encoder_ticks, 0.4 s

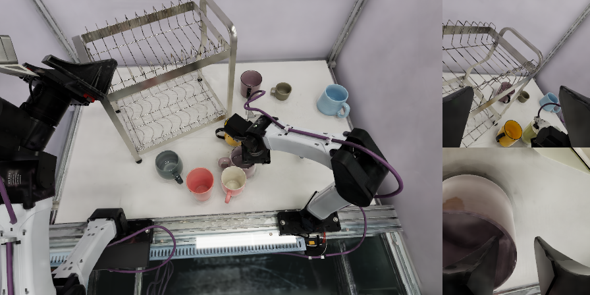R joints 46 88 57 -52 22 48, 208 -151 72, 35 -19 -92, -10 -98 16, 39. L joints -1 42 71 -17 21 -35, 235 221 499, 90 -38 20, -43 -76 50, 91. Camera -155 -4 857, 47 -3 -88, -6 -100 0
2571,3053,2691,1452,2300,2599,39,2033,2529,2857,1856,2291,1647,91

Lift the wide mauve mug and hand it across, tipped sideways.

2563,3049,2682,1476,2290,2586,0,2033,2529,2857,1856,2291,1647,91
